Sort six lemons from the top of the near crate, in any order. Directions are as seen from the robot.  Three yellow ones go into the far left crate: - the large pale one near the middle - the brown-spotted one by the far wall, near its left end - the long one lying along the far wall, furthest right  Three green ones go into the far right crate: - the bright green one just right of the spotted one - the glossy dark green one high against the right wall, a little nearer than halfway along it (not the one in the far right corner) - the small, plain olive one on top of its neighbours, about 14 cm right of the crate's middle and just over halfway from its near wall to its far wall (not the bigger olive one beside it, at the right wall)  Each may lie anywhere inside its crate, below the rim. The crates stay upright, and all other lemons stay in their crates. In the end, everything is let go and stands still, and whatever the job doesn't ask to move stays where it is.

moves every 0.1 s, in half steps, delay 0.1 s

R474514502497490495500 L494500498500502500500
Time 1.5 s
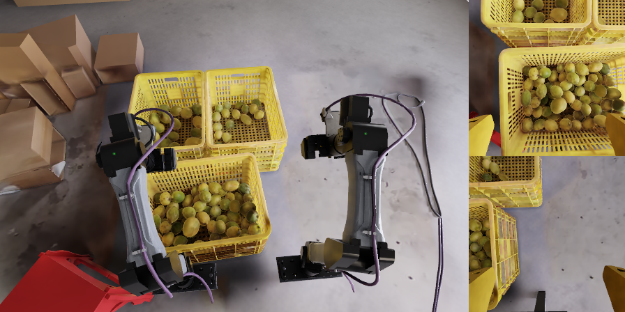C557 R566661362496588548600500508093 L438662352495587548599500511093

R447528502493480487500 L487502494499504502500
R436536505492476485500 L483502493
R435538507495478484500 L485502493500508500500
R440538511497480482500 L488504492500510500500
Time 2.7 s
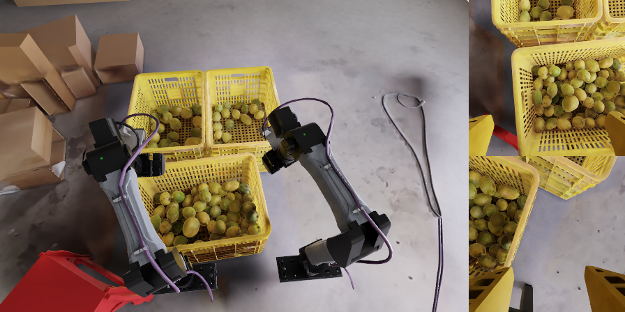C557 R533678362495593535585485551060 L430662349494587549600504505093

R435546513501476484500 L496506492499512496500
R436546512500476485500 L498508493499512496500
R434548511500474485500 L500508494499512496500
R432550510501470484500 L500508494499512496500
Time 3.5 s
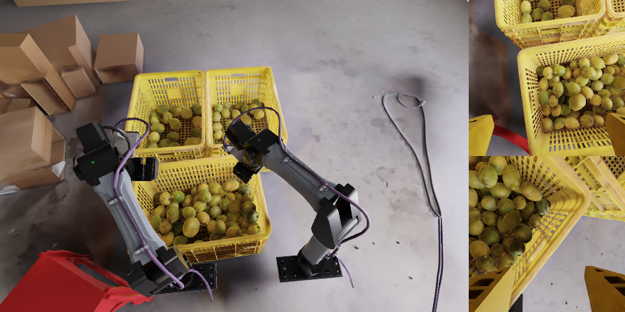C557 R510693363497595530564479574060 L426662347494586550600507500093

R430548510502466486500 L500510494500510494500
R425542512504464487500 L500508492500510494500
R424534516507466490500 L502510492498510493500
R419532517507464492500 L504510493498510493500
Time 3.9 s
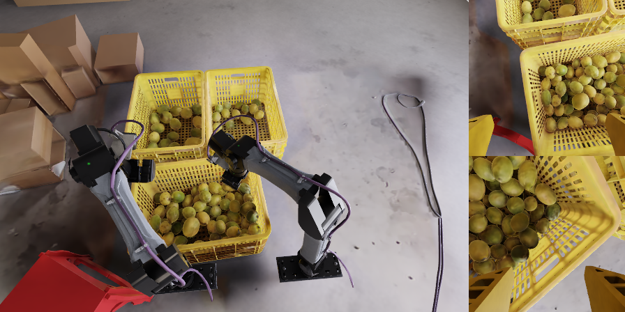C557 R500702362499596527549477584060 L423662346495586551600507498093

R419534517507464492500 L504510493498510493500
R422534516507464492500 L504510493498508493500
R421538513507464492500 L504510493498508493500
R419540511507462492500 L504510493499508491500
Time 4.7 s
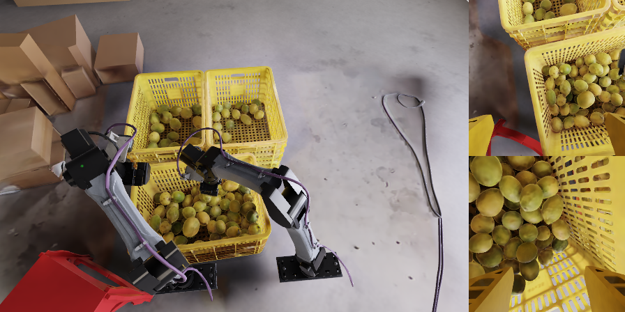C557 R476717362496596526515474595060 L420663345495586551599509494093

R423546512508462494500 L509510492499508491500
R422548509507460492500 L509510492497508491500
R424546510506462494500 L509512492497508491500
R422550509508462494500 L508512494497508491500
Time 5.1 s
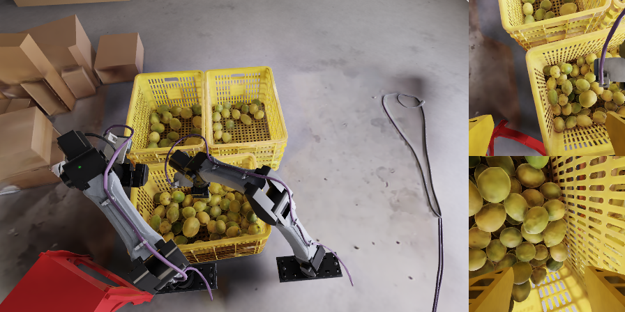C557 R465725363494596527498473596060 L419663345495586551599510492093

R427554507508460494500 L508508494499508491500
R429554507506462494500 L508508494499506491500
R428558509506460495500 L509506492499506491500
R427560511508458496500 L510506495499506491500
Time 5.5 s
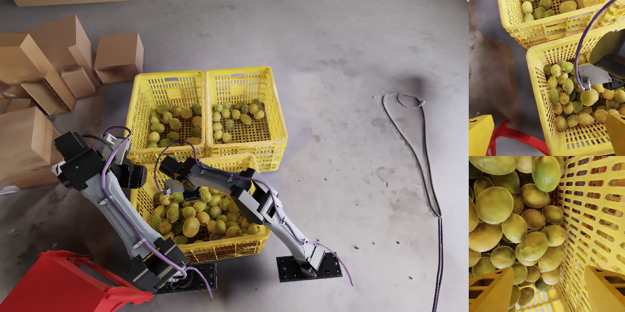C557 R455734364491596528480471594060 L418663344496586551599510491093

R433558508506460495500 L510506495499506491500
R433564508505458497500 L510506495499506491500
R435566507503458499500 L510506495500506492500
R441566507503460499500 L510506495501506490500
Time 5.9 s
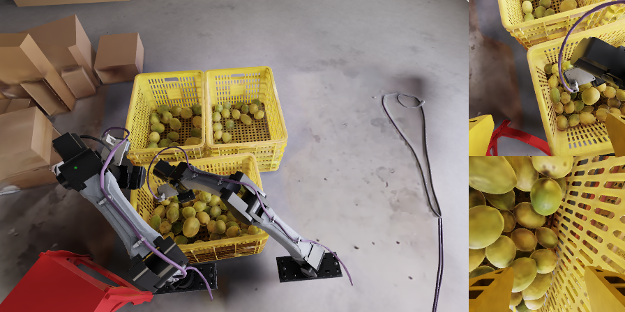C557 R446743367488595529464469588060 L417664344496586551599511490093

R455548503501470498500 L512506495499506489500
R465542500500474500500 L514506496499506489500
R469538499500476500500 L514506496499506489500
R470538497499476502500 L514504496499504491500
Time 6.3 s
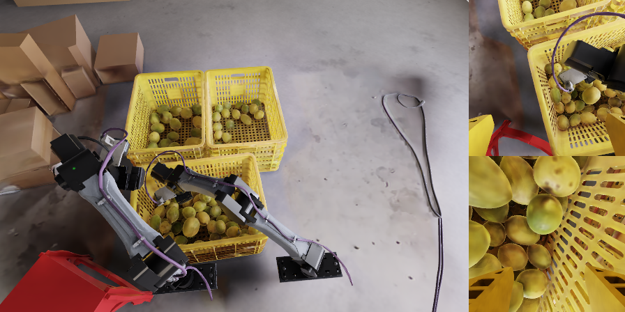C557 R440750369485595528452468582060 L417664343496586551599511489093

R471542497500478500500 L514504496499504491500
R478540497498482499500 L511504497500504492500
R478534497498484499500 L509502499500502494500
R480530498497486501500 L504500499
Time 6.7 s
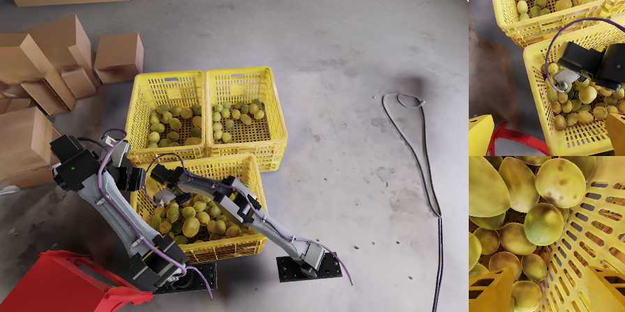C557 R438754370483595528446467577060 L418664343500586551599508487093

R482528497497486501500
R484530497498488499500
R486530498498488499500
R489526496498492499500
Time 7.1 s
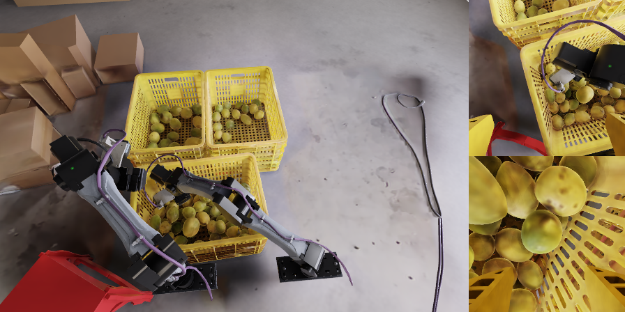C557 R436756370481594527442467575060 L418665343502586551599506487093

R495522494496494499500
R494518494498494499500
R493516496
R493516496
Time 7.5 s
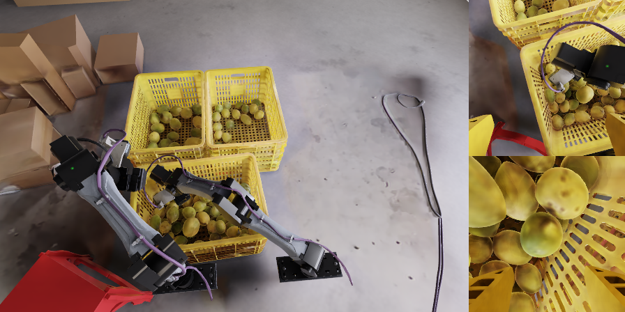C557 R435757370481594527441467574060 L418665343502586551599506487093

R495516494
R500512494
R499506496
hold
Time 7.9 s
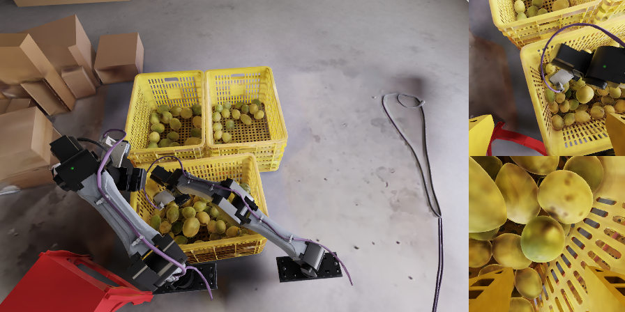C557 R435759370480595526440467573060 L418665343502586551599506487093

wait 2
R497510497
R493520496
R492526493
R490526493500498500500
R489520495
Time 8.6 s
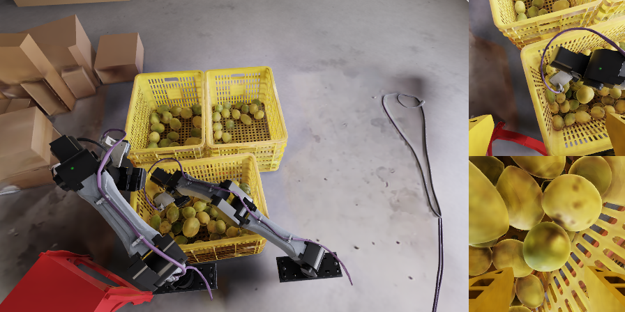C557 R434763369481595525439468573060 L418665343501586551599506487093

R485512500
R487502502
R491502503
R492504504
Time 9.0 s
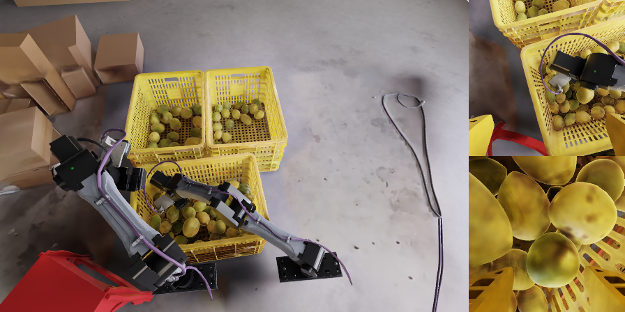C557 R433766368481595525438469572060 L418665343501586551599506487093

R492508506
R494510505
R497508503
R501506503
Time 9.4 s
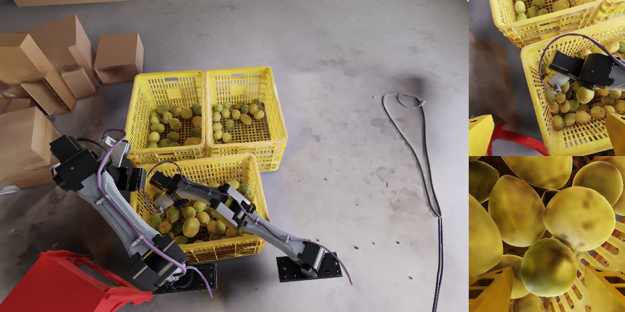C557 R432768369480594526439467572060 L418665343501586551599506487093

hold
hold
R504498501
R504498501
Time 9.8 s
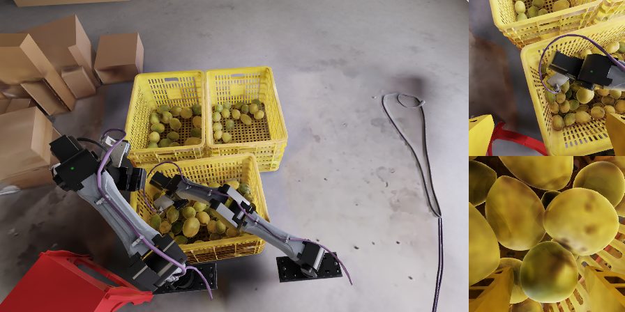C557 R431768369479594526439467572060 L418664343501586551599506487093

R506498500
R509500499
R509502497
R507502498
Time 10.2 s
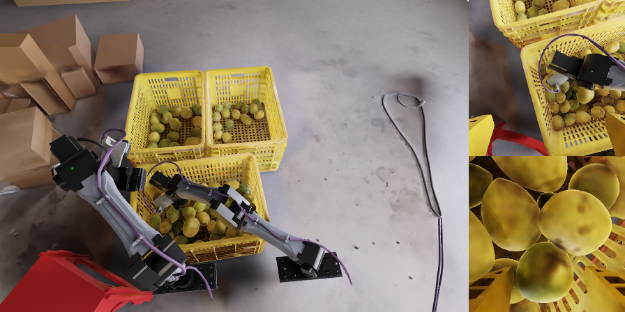C557 R431768370478594526439466572060 L418664343501586551599506487093

R506500500
R504500499
hold
hold
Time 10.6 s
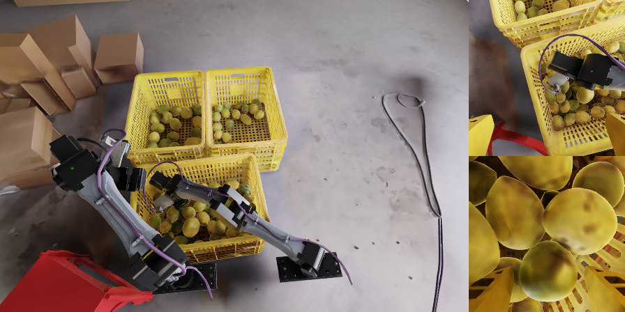C557 R431768369479594526439467572060 L418664343501586551599506487093

hold
R502500501500500500464
R502498501500500500464
R502500501500500500476
R502500501500500500478
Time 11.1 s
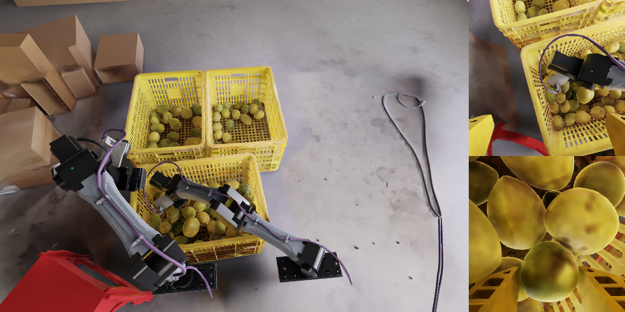C557 R431768369480595525439468572047 L418664343501586551599506487093

R500500500500500500478
R501500498500500500478
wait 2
R502496501 L503510499499502502500
R501494498 L507518498
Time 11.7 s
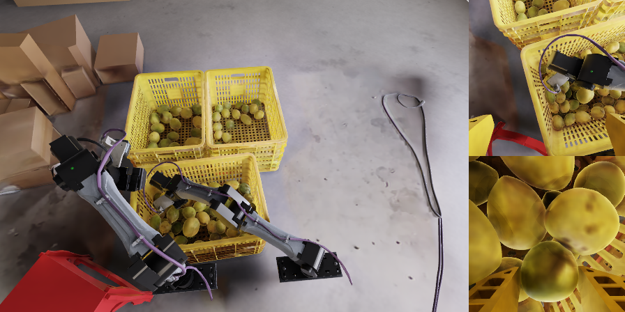C557 R431768369480595525439467572046 L418664343501586551599506487093

R502476492 L509530497496504501500
R505458489499498497490 L514540494494504500500
R513430485499508497490 L519538493495504503500
R522404477497516497490 L523536493496504505500
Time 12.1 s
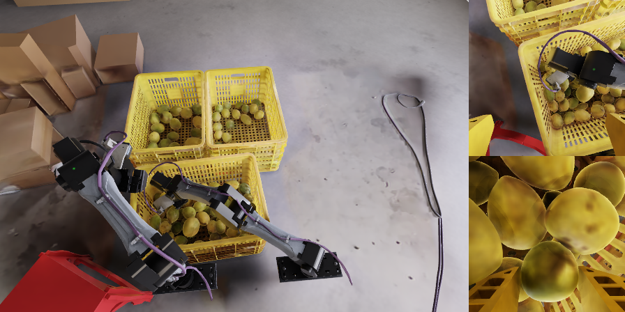C557 R432768369479594526439467572046 L418669343502588548599505487093

R524392476497520497490 L519528493498504506500
R530382478497528497490 L516526495499504504495
R527378487501534503490 L516530495499502504495
R534372492503538503490 L518536495497504503500
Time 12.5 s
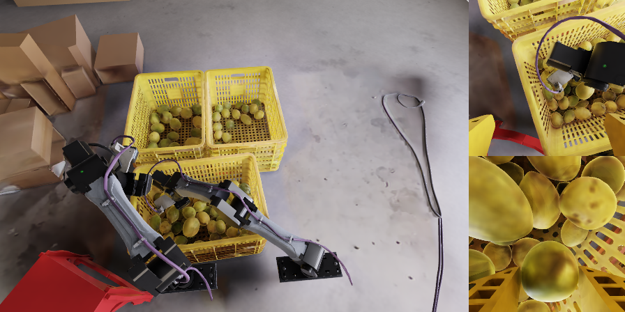C557 R437760364485596522443473578046 L421673342502588547599506484090

R524392497505530504490 L516526495
R525390506506532506490 L514526494
R534394511506534506490 L516530495497502501500
R553392512505538504490 L521538492
